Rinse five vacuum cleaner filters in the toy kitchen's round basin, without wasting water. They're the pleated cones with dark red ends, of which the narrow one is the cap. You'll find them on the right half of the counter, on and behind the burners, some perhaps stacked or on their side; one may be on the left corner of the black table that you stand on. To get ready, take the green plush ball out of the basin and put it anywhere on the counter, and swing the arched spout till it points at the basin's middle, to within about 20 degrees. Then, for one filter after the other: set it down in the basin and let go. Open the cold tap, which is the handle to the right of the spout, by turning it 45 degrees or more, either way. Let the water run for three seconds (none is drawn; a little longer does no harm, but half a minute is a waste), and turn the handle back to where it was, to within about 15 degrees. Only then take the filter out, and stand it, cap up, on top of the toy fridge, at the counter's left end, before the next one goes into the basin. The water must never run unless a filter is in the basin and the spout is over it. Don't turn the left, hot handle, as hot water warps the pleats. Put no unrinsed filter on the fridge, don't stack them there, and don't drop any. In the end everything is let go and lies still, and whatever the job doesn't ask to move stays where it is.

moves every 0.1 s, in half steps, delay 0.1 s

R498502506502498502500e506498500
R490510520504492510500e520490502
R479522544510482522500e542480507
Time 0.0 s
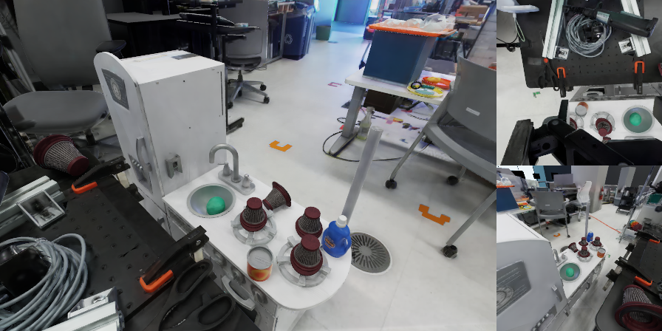C537 R435491322504597476434520572087e369419238

R466538575519470538500e572468514
R452550603527460549500e599456528
R443564623531456559500e623450545
R435574637533454563500e638448569
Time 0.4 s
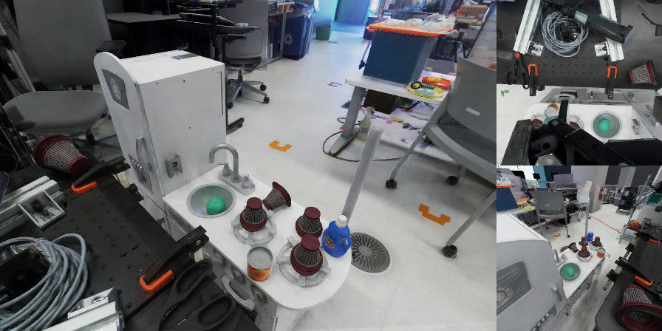C537 R429496332491598485422502562087e377415239

R431588646533454565500e644450597
R433602650533458563500e641458627
R443618649533464555500e629468655
R461638645531472545500e610482678
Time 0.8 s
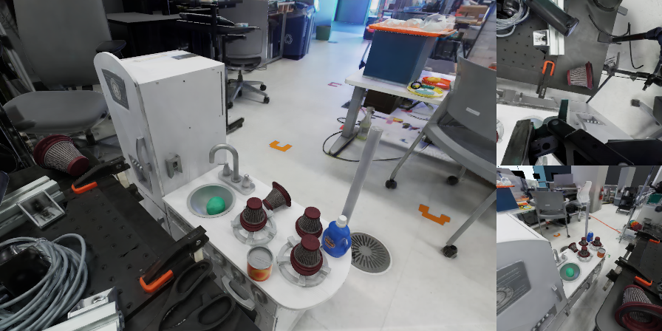C537 R418509351462592497415466541087e395409250

R483658632529480531500e582498696
R509678616524484515500e551514707
R538692593522488498500e517528710
R566694573520488480500e488542702
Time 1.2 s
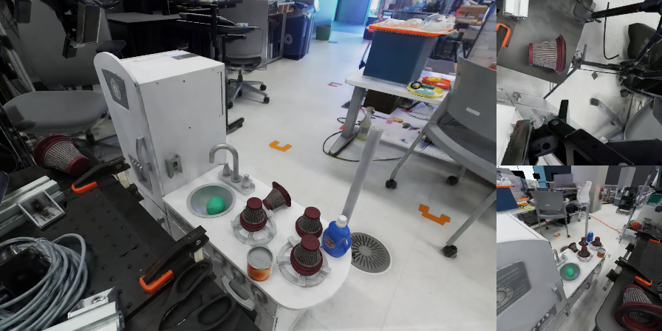C537 R414532368447584506419447525087e407408274

R595686554517486464500e458554689
R625664539515484450500e426562674
R649636531513480438500e403568654
R661600526510478432500e393572632
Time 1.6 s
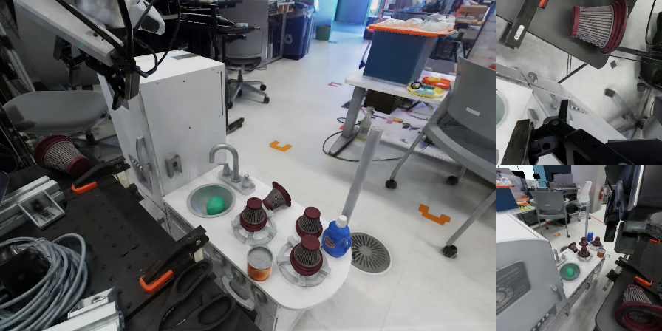C537 R425558373458590511411457517087e403414298

R663562524510476430500e388572606
R653530525509476434500e392566582
R633504525509478440500e403560562
R607490524507482450500e421550544
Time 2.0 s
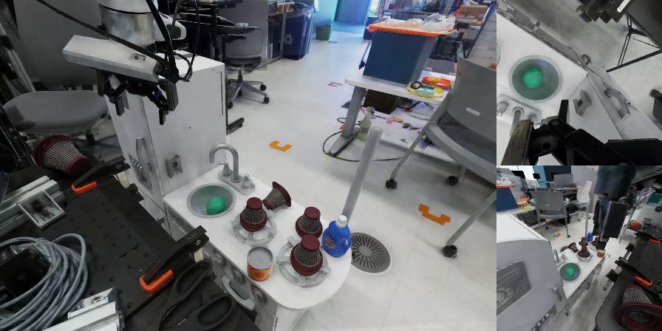C537 R446568375487598512401486506087e390422313

R576486520505486464500e441536529
R548488517503490476500e464524517
R530490513504494486500
R520490512504496492500
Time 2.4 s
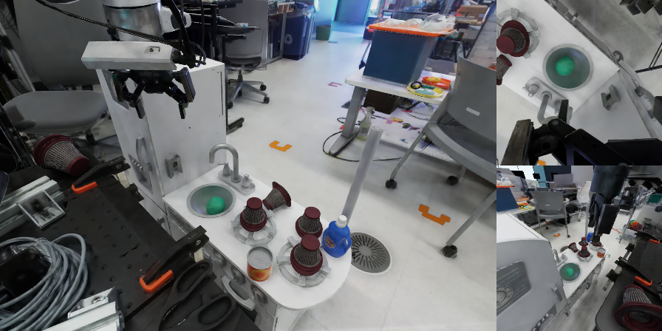C537 R455567376502599513400502500087e382427318

R516490510504498494500
R512488510504498496500
R510490510504498496500
R508492510
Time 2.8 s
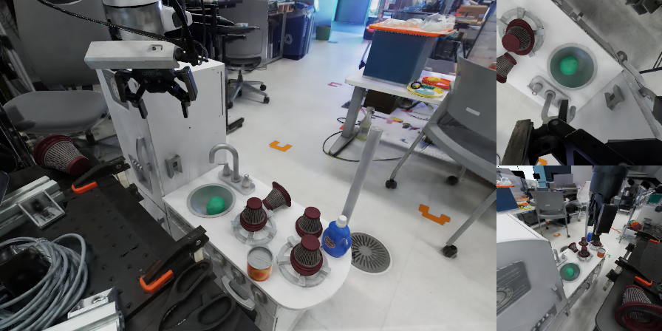C537 R457567377504599513400504499087e381428318

R504496506
hold
hold
hold
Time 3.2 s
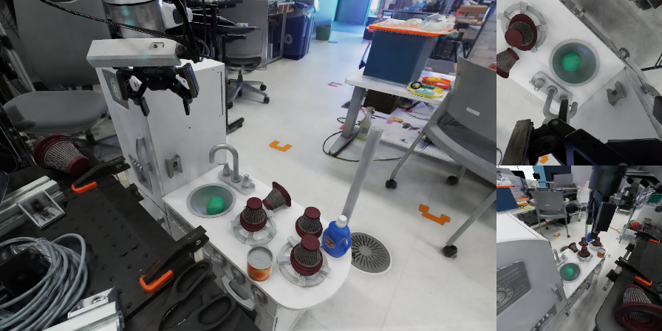C537 R458566378505599515400505498087e381428318

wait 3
R504516502
R510532506504500500500
R518560510506498502500
R526584511506498502500
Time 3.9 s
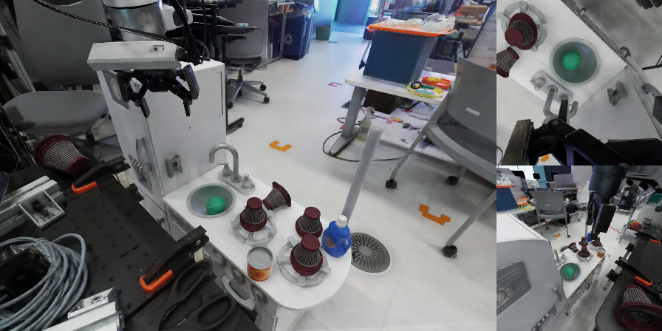C537 R458568378505599516400505498087e381429320

R532590513
R536596515504498502500
R536598521506498502500
R535604523508498504500
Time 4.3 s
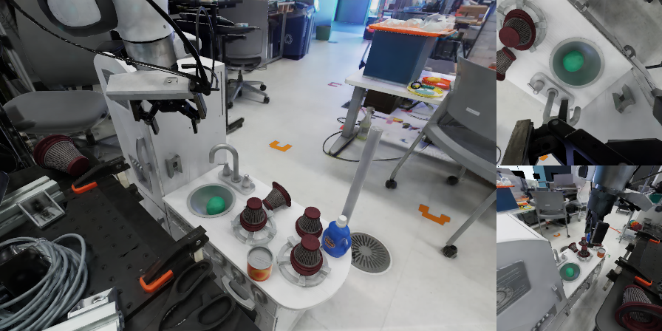C537 R461579379504598519400505498087e385437328

R528582519506498504500
R526584519506498504500
R525586523508496504500
R523596526508496506500
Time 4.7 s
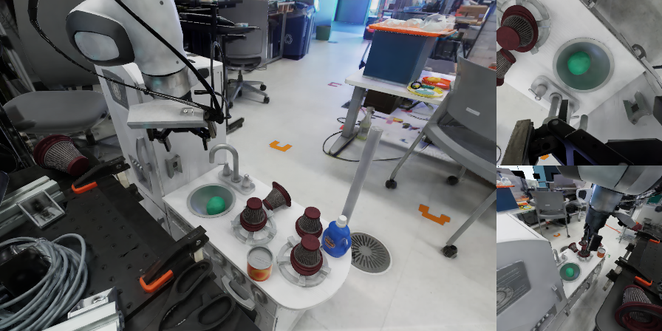C537 R466591380505597522400505497087e390446335

R518582522506496508500
R520588522506498508500
R521590524508498508500
R521598526510496510500
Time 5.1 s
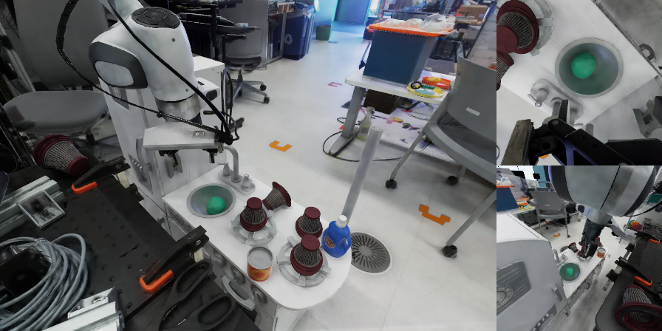C537 R470602382505597525400506496087e393456341

R516584522508496510500
R517588524510496510500
R515592528510498510500
R515600532512498510500
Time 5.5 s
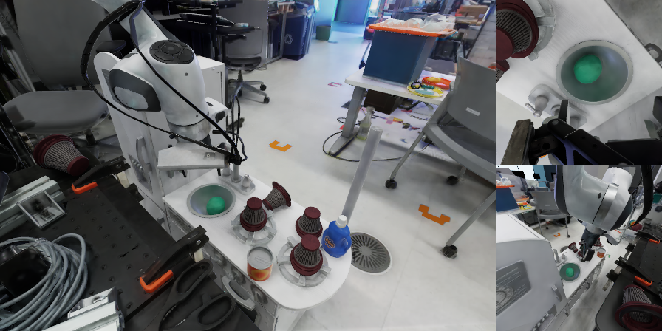C537 R473613384503596528400505495087e398466345

R511584528510498508500
R509588530510498508500
R505584532510498508500
R501582534510496510500
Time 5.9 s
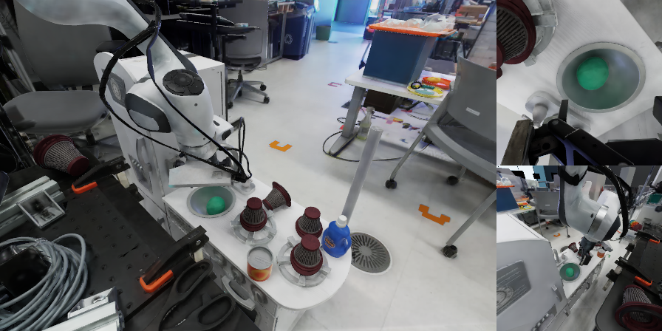C537 R475625386502595531400504495087e402476347

R499574530508498510500
R501562526508498508500
R499552524508498508500
R496544522508498508500
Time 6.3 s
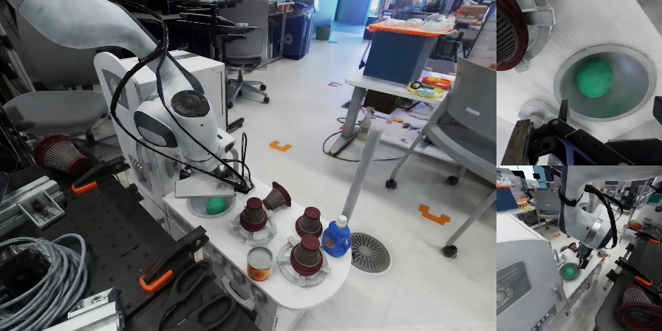C537 R476634389501594533400504493087e404485348

R494538520506500508500
R492532518506500508500
R492530518506500510500
R492528516506500510500
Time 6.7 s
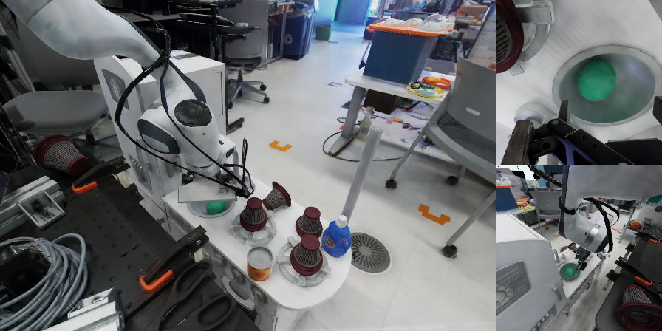C537 R476638391501594534400504492087e405490348

R494528516506500510500
R494526514506502510500
R492522510506502508500
R492516508506502508500
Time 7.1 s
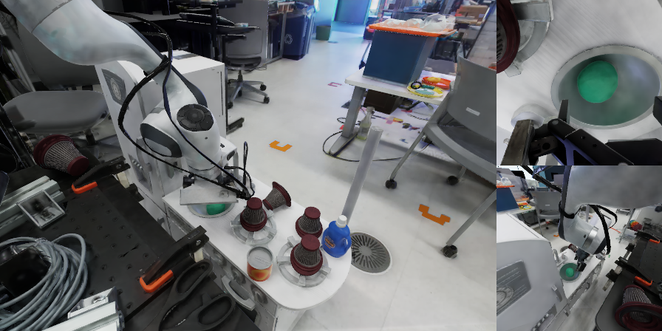C537 R476641392500594535400503492087e406492348

R490512506504502508500
R492510506504500508500
R492508506504500508500
R492506504504500508500
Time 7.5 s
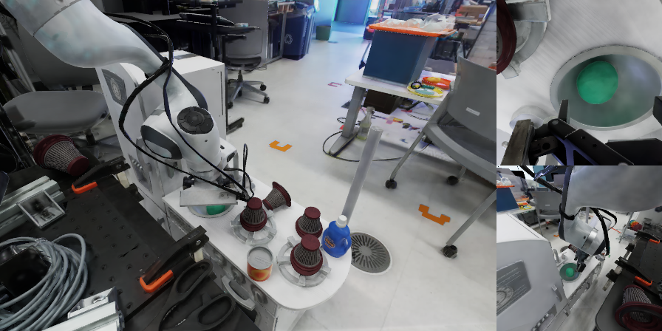C537 R476642393500593536400503492087e407493348

R496504502502500506500
hold
hold
R496498500
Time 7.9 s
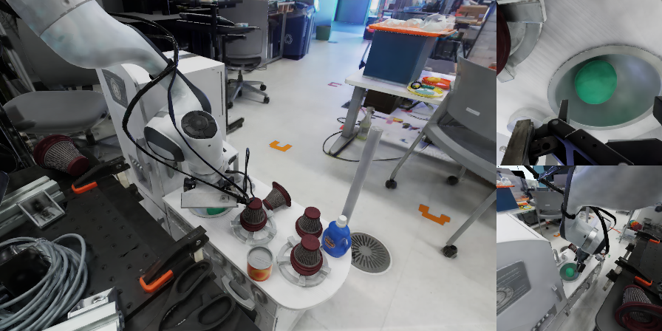C537 R476643393498593538400500493087e409493347

R494498498
R496498498
R498498498
hold
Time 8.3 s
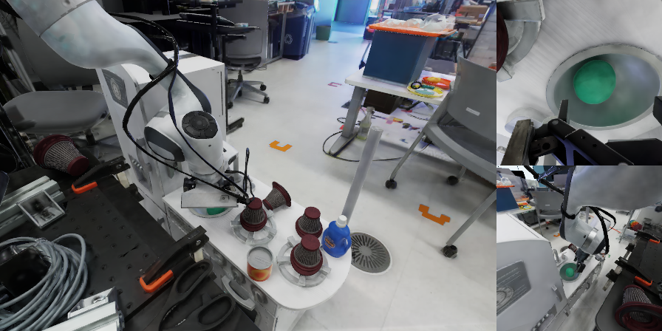C537 R475643394497593537400500492087e409493347

hold
hold
hold
hold
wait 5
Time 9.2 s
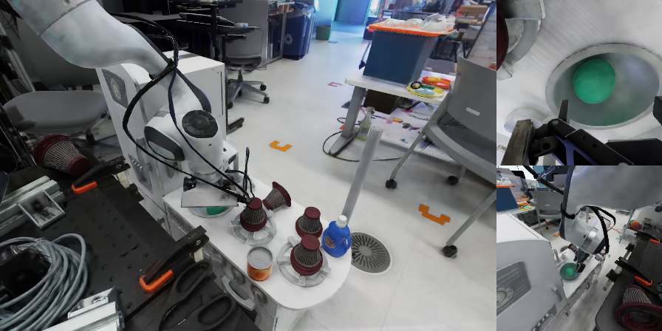C537 R475643394497593537400500492087e409493347

hold
hold
R500514504
R498530512
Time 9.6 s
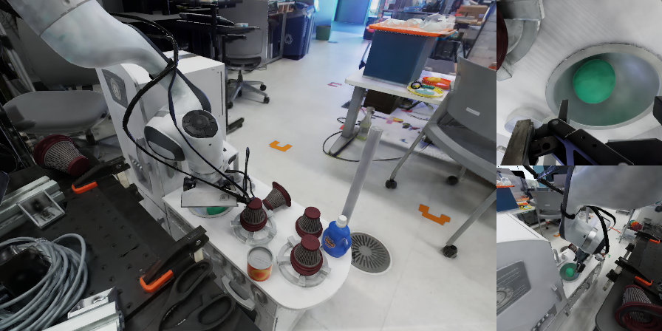C537 R475643394497593537400499493087e409493347

R498552522
R501574532
R503590534
R509600534e540602477
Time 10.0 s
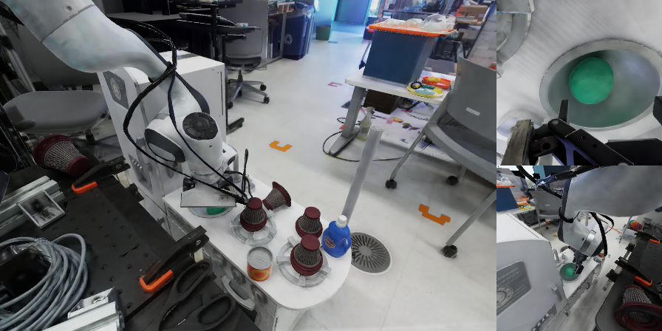C537 R474646397496593537400498493087e409497347

R511598532e547600473
R515592532
R521572530504502496500
R521558524504502496500
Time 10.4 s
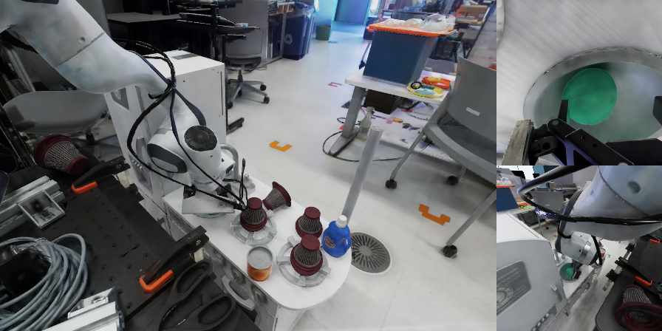C537 R472656400495593536400498492087e412506345

R516546518504502496489e538550477
R512538514502502496489e538538479
R512530510502504498492
R514522508
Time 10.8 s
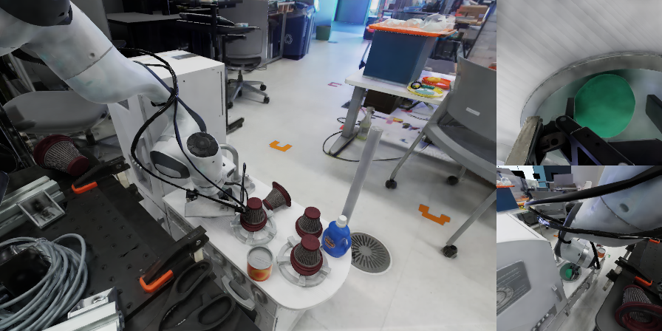C537 R473661402496593536400499491076e415511343

R514518506504504498460
R510520502502502498460
R508520500502502498460
R506518500502500498460
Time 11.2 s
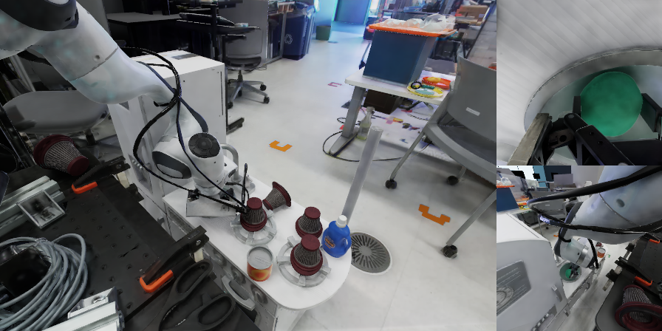C537 R474661403497593537400499493058e417512342

R502518498502500500460
R502516498500498498460
R502512496500498498460
R502512494
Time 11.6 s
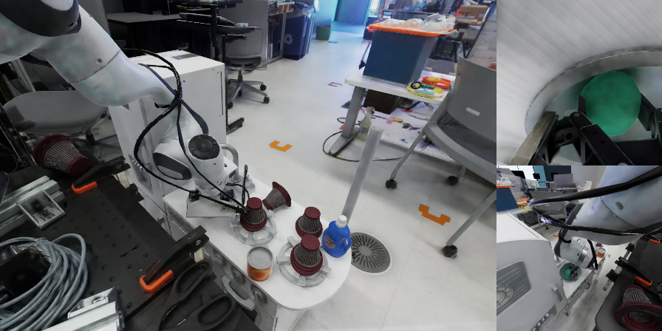C537 R475662403497593537400499493054e418513342

R502512494
R502512494
R502512494
R502500494
R502490492
R502468488e514454510
R502448484e516430514
R499408476
R497372470
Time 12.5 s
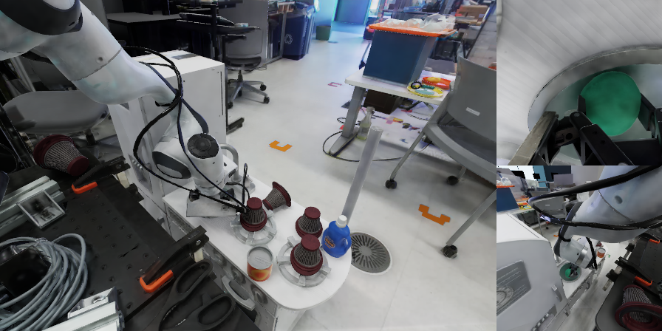C537 R476660403498593537400501494054e419510342

R497348450
R492340428
R481374432500498506490
R480406416502500508490
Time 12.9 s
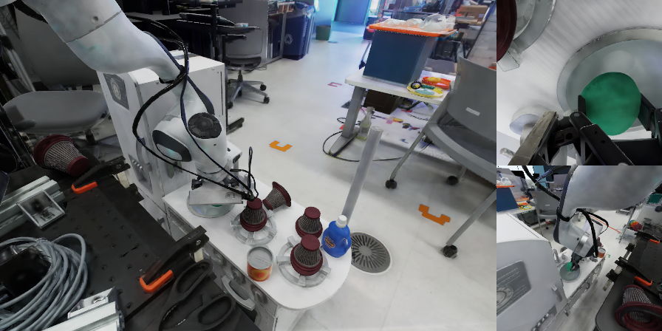C537 R480645399501593536400503493054e420495345

R480434406502498508490
R486450396504498508490
R494462392504498508490
R500466400506498508490
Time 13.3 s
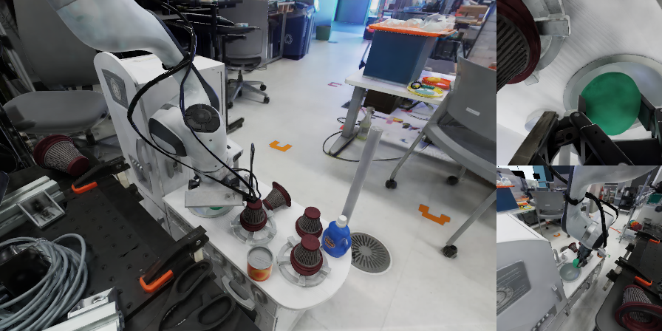C537 R480639387500594534400503493054e422484345

R502470412508500506490
R501482434508500506490
R497490454508500504490
R493496470508498504490
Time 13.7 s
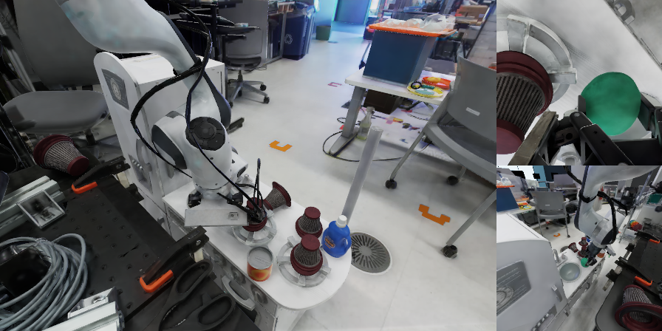C537 R482640374499594534400501493054e426482343

R494496482508498502490
R494500490508498502490e490502504
R494502494508500502490
R498504496506500502490
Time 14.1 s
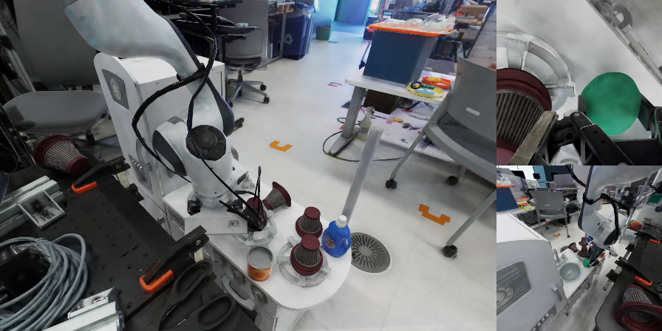C537 R482642371497594535400500493054e427483343

R502504498
R504506502506498500490
R504506504506500500490
R504502504506500498490
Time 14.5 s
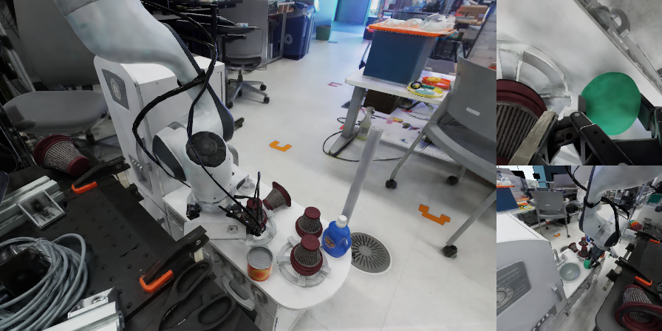C537 R481644370497594534400499493054e427485343

R506498504506500498490
R506492506506500498490
R504490506506498500490
R504488506506500500490
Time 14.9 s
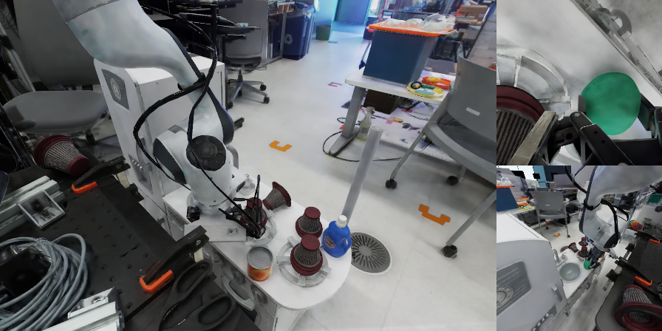C537 R481646370497594535400499493053e427486343

R504488504506500500490
R504488502
R500490500
R496494496
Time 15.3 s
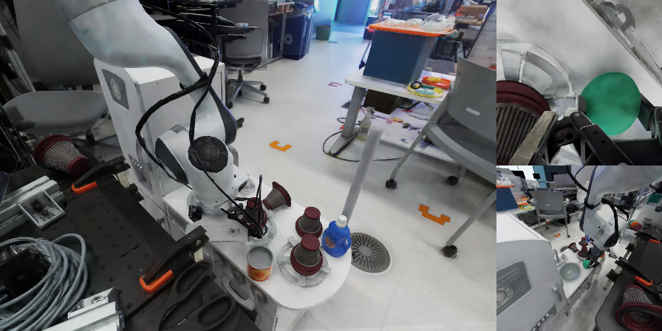C537 R483645371497593537400500494053e427486343

R492496496
R492496496
R496496496
R498496498
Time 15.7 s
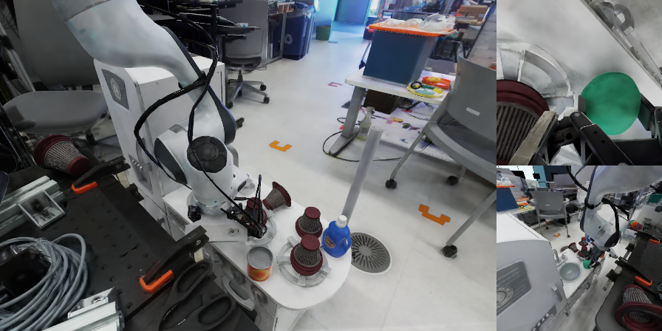C537 R482645370497593537400500493053e426486343

R500496500
R502496502
R502496502
R500496502
R500496502
R500496502
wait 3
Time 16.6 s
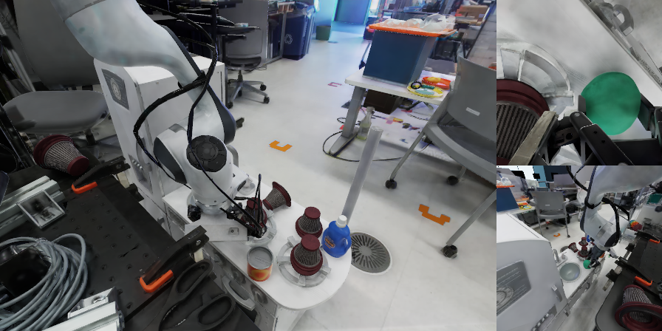C537 R482644370497593537400500493053e426486344

hold
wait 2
R500500500502500500534
R500500500500500500534
R500500500500500500534
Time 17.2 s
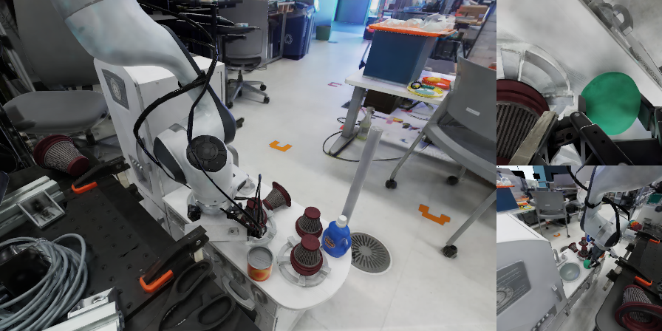C537 R482644370497593537400500493057e426486344

R500500502500498500526
R498502502500498500517
R498502500500498500508
hold
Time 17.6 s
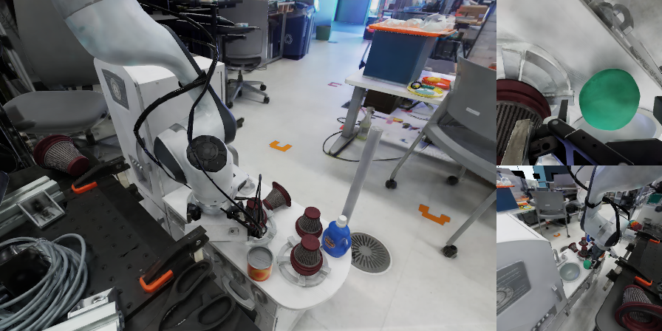C537 R482644370497593537400500493087e426486343

hold
hold
hold
hold
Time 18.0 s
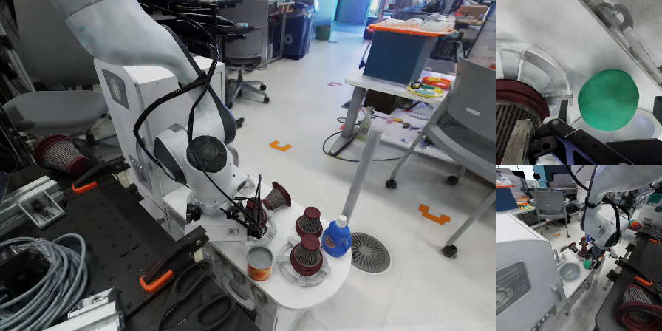C537 R482644370497593537400500493087e426485343

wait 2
R500486496500508504500
R502472490498514508500
R502446482498528516500
R499426474496540522500
R496416486497546528469
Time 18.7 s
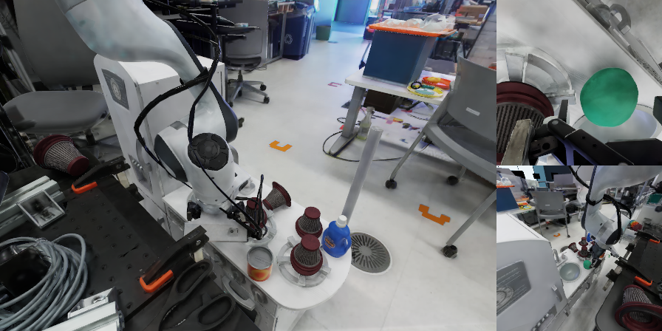C537 R483641369496593537400497499087e427482343

R492412500497550530469
R489422530497552532473
R485432552495552532482
R484444570495552532492
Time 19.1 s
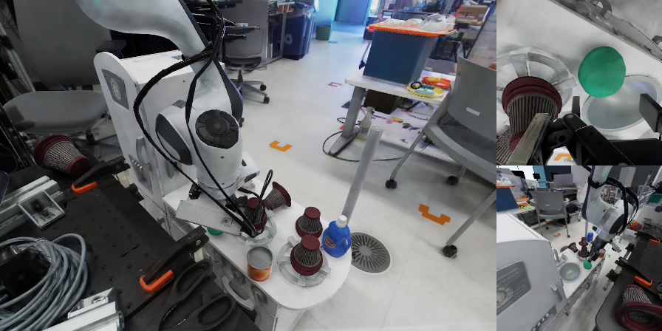C537 R483630370492592538404483521060e430472340

R484454578493554530500
R490460584493554530500
R496466586491554528500
R498468588491554528500
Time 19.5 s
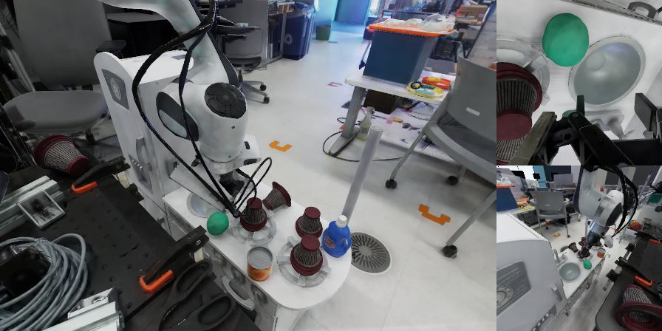C537 R481622382487591540416469544056e430466339

R498470588491554528500
R496470590491552528500
R494470592491552528500
R490472594491552530500
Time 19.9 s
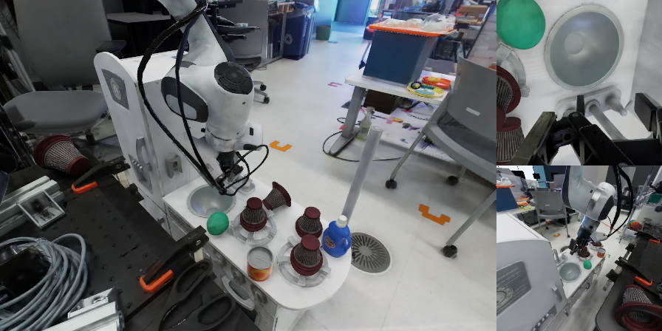C537 R482615395484590541434459563056e429465339

R490472594491552530500
R488478594491550530500
R488484594489550530500
R486506588489544526500
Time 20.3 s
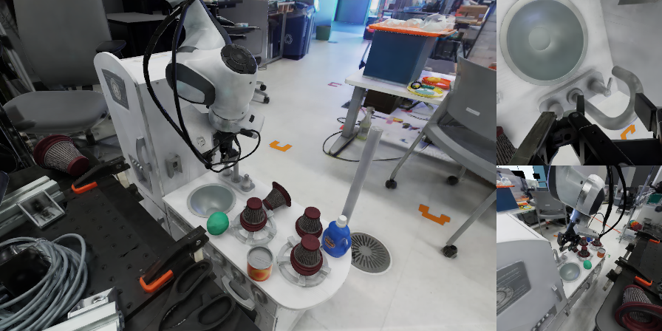C537 R481609409481588544458452577056e428465339

R484530580488536520500
R485542556490524512500
R485562542490514508500
R485568534492510506500
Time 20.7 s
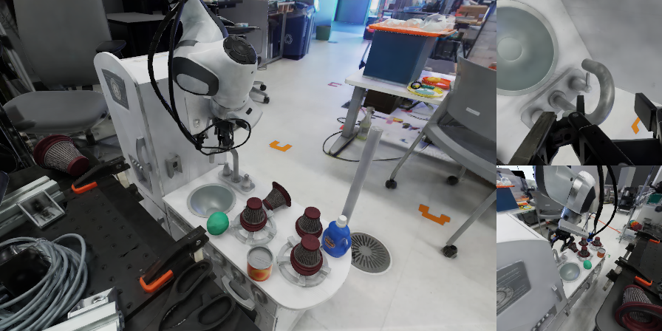C537 R480607420480586546476450583056e427468340

R487566532492508504500
R485558528492506502500
R485552526494506502500
R485548524494504502500
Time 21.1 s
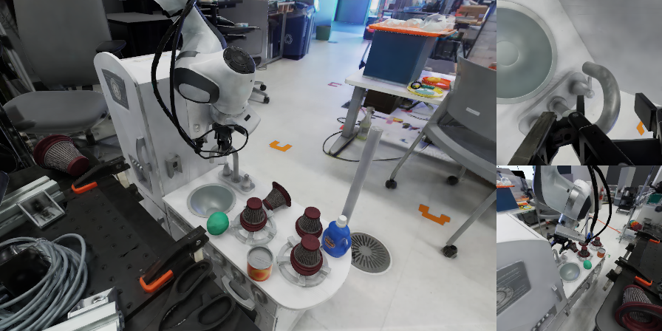C537 R479612422480587546478450584056e427474342

R486546522494504502500
R486544520494504500500
R484544518494504500500
R484544518494504500500
